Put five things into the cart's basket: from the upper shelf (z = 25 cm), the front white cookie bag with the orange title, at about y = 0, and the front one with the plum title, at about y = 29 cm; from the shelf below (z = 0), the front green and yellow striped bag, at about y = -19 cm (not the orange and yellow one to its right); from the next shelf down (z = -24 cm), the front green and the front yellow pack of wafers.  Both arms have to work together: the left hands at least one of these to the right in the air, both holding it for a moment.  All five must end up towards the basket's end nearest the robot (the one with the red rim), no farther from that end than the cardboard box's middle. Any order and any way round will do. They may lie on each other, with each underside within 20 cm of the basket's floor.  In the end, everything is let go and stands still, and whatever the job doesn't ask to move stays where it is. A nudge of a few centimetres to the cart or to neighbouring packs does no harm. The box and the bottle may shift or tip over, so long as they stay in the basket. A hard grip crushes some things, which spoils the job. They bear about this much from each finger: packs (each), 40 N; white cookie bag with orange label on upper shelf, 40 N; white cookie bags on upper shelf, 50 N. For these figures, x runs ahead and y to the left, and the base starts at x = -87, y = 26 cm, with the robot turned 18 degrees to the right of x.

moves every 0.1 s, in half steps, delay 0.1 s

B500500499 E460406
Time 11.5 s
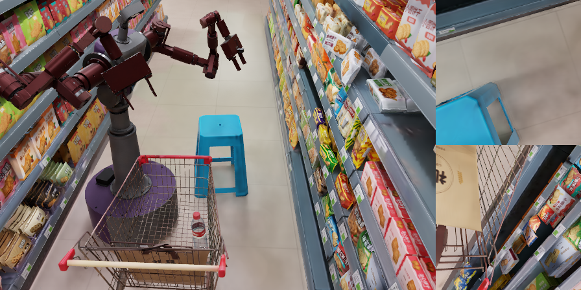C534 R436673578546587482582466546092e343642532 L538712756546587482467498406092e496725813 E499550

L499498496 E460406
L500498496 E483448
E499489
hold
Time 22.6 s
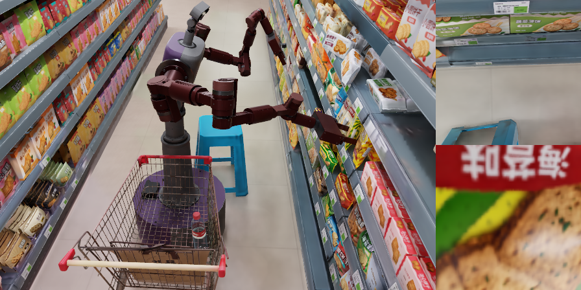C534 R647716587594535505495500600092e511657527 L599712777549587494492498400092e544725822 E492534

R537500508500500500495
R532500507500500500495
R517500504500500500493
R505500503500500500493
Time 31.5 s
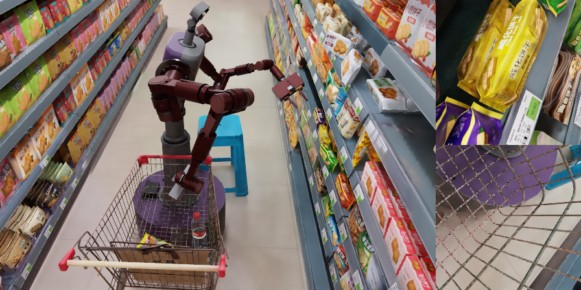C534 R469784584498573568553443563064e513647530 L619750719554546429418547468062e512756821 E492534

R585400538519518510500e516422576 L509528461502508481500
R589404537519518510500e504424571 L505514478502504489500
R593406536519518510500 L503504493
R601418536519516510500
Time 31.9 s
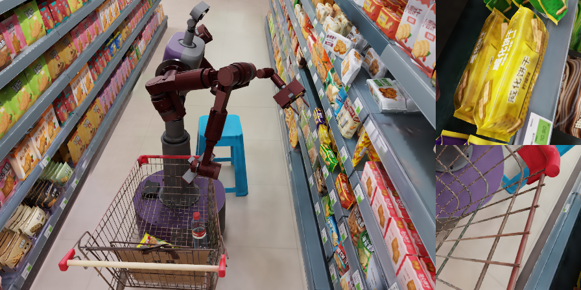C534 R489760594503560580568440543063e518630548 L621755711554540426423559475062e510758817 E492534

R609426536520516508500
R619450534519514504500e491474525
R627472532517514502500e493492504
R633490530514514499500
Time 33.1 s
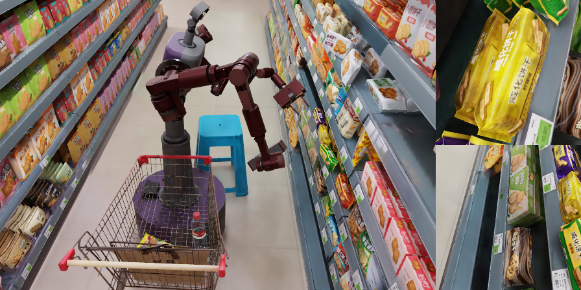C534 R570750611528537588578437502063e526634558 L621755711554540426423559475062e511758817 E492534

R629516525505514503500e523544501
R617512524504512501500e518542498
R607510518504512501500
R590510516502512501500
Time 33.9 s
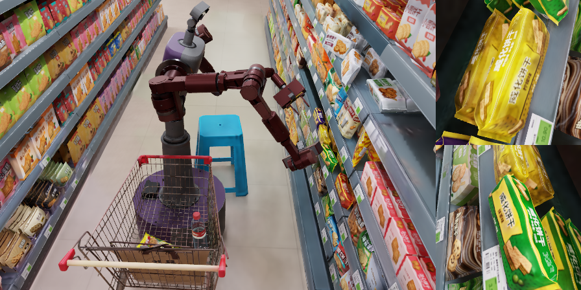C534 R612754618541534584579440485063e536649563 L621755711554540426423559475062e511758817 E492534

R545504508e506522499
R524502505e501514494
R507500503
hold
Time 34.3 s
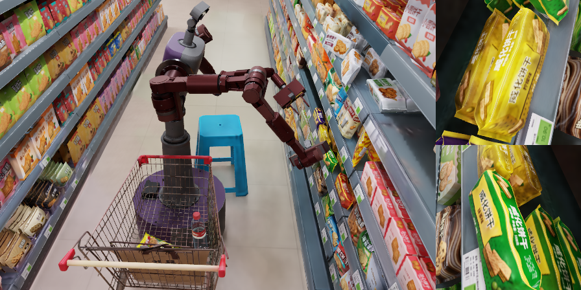C534 R619754621543534584579441483063e537653565 L621755711554540426423559475062e510758817 E492534

hold
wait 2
R510520498506504509513 L515520501496508507514
R518540496513504520513 L527540502491514512514
R524564496519504530505 L546558504486518518500
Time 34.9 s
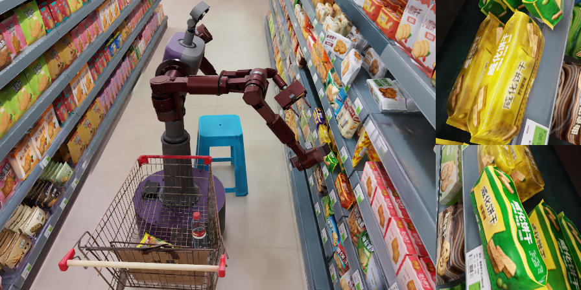C534 R621757620543533584581445480073e538657565 L622758710550539423420556477074e513756817 E492534

R532578497523506536500 L554570504481524523500
R547564507520506534500 L565562495479524525500
R562544518517504529500 L568550484479524525500
R558534519501504520500 L566528476490518521500
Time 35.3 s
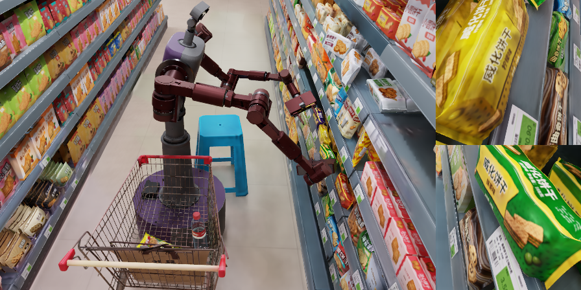C534 R628770620539531587590469470076e542676567 L633772712532537413411542485076e524752812 E492534

R553526514485506514500 L563510473500510518500
R537520510480504511500 L544504479512502507500
R527516508481504507500 L526506490519496504500
R512518507481504505500 L513514495521494501500
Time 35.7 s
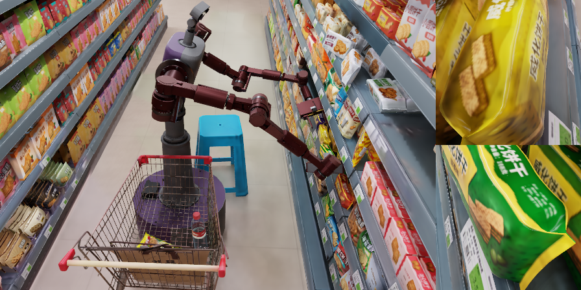C534 R639775622538540583592479468076e544683574 L645777707521540410405530492076e541740797 E492534

R502518508481504505500 L507516496520494499500
R501516506483504506500 L503520497518494500500
R501516506483504506500 L501522498519494502500
R510514514486500503500 L504518491515496503500
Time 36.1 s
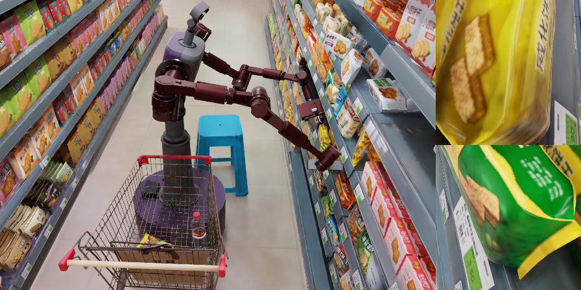C534 R641779623539554575592478467076e546677580 L646781705524554419405530492076e543738797 E492534

R517508527490496500500 L507514486511496502500
R517510535490492500500 L510510471509496502500
R512512542488490501500 L509510459507498503500
R505514548485490499500 L505508452507496503500
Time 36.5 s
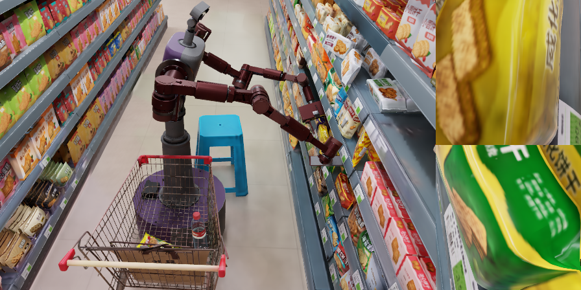C534 R644781628537560571593477471076e547677586 L648784703525560424405529491076e544737795 E492534

R500514551485490499500 L498512449507496504500
R497512548487490499495 L497512453507496503495
R498512542487490499495 L498508457505496503495
R497506523492494500493 L498504476502498501493
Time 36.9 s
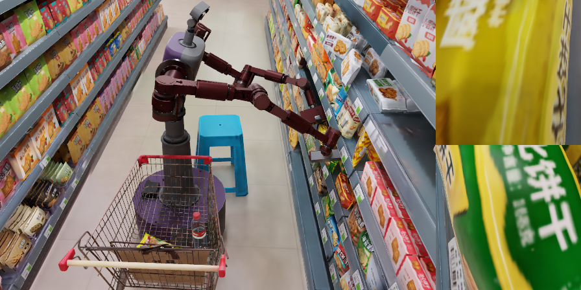C534 R644784638532567567595474481073e547678595 L648786692526565429404527489073e547735787 E492534

R498502509498498500493 L500500492500500500493
R500500502500500500493e500500490 L500500500500500500493
R500500500500500500493 L500500502500500500493
R500498500500500500493 L500500502500500500493
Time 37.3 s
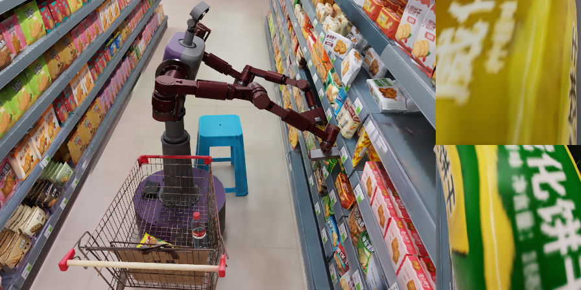C534 R644785641530569566595473484063e547678597 L648787689526565429404526489063e547734785 E492534

R502500500500500500493 L500500500500500500493
R500500502500500500493 L500500500500500500493
R500500500500500500493 L500500500500500500493
R500498500500500500493 L500500500500500500493
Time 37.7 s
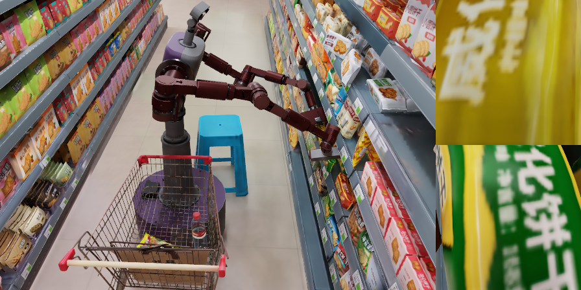C534 R644784641530569566595473484054e547678596 L648787689526565429404526489054e547734785 E492534

R500500500500500500493 L500500500500500500493
R500500500500500500493 L500500500500500500493
R500500500500500500493 L500500500500500500493
R500500500500500500493 L500500500500500500493
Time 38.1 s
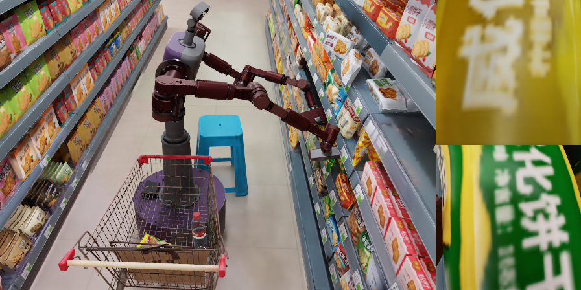C534 R644784641530569566595473484049e547678596 L648787689526565429404526489046e547734785 E492534

R500500500500500500493 L500500500500500500493
R500500500500500500493 L500500500500500500493
R500500500500500500495 L500500500500500500493
R500500500500500500495 L500500500500500500493
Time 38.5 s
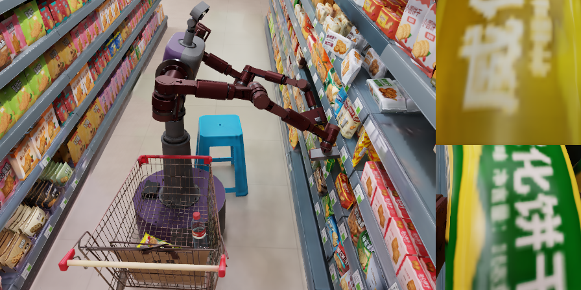C534 R644784641530569566595473484045e547677596 L648787689526565429404526489041e547734785 E492534

R500500500500500500506 L500500500500500500495
R484492502501500506504 L500500500500500500504
R467484502501500512500
R447486502500500510500
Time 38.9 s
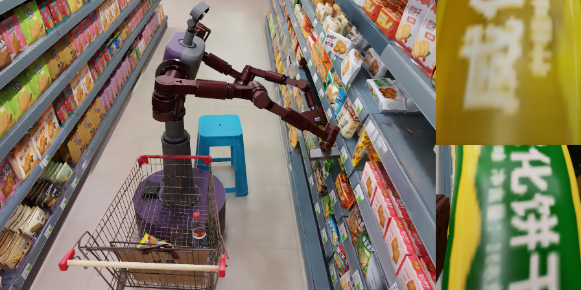C534 R642784641529569566595475484044e547677596 L648787689526565429404526489040e547734785 E492534

R433490504500500508504
R412486502500500508500
R395484498497500505504
R385468482493500512500e473392488 L484492500501500506500
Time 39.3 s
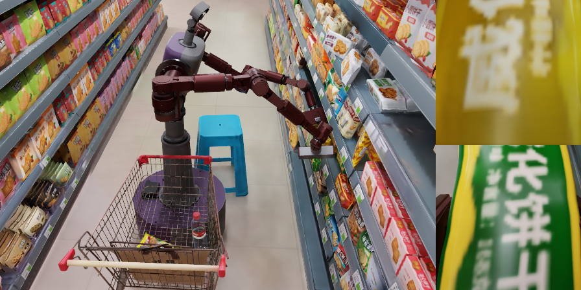C534 R624783640524572565597483484039e545661597 L648787689526565429404526489040e547735785 E492534

R384452468489500521504e464390494 L467486502501500512500
R388442459487500524500 L449486502500502510500
R387440457487500524500 L435490505500500508500
R387442455489500521500 L409498507
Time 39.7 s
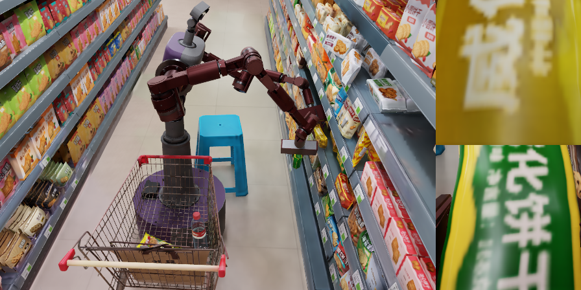C534 R599774633512580559599497484038e538639597 L640784689521567429403519489040e545737790 E492534

R388442453490500519500e451416491 L393502507
R388444451494500518500e447420469 L382490489503504505500
R390442450499502515500 L380472469504504509500
R390446450503504512500 L391452446503504505500
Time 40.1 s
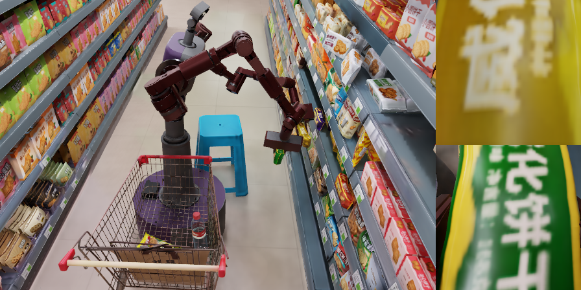C534 R578764625501584554598509484038e529624598 L620784690519569430402516489040e536744801 E492534

R389448448504504509500 L400442433503504503500
R387450446509504504500 L407436429
R387450446513504501500e427446408 L410432424502502501500
R387452446518508498500e421456391 L410432422
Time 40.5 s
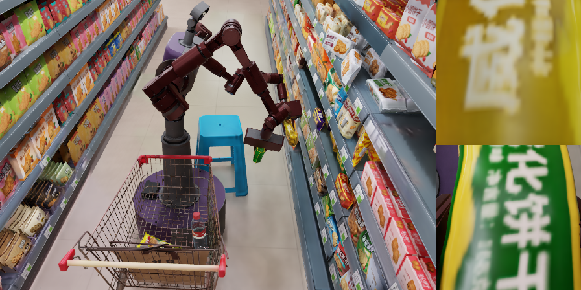C534 R550753613496581558597517483038e515610586 L597770675515571431401512491040e535746798 E492534

R387456446521508495500 L412430422
R385462447523510495500 L412430422
R385464447525510492500 L412430422
R383472447526510490500 L410430421500500498500
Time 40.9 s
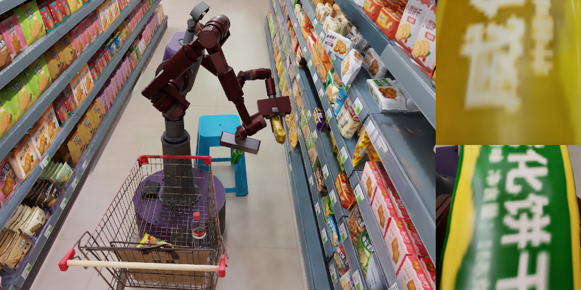C534 R526744601502571570597516480038e498604563 L578756659515572432401511491040e538744786 E492534

R381480450528512487500 L410430422497498497500
R378498454530514487500 L410430422497498495500
R377512459531514484500 L410430422497496495500
R386544471529512485500 L416436429497498495500
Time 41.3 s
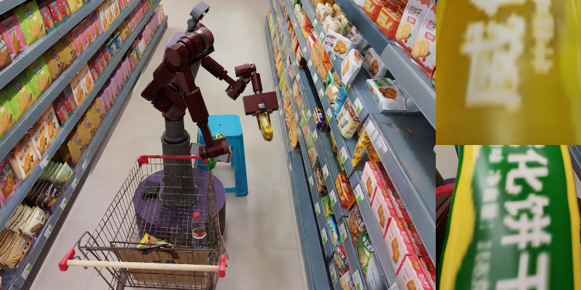C534 R500742590515555582596511476038e476611536 L560742643518571432402513488040e540741770 E492534

R397572483525512486500 L424444438497498495500e517454432
R418598499518510488500 L444458454e522450456
R432614510512508489500e422656412 L459466467499498496500
R449622518504506491500e417650438 L479482482
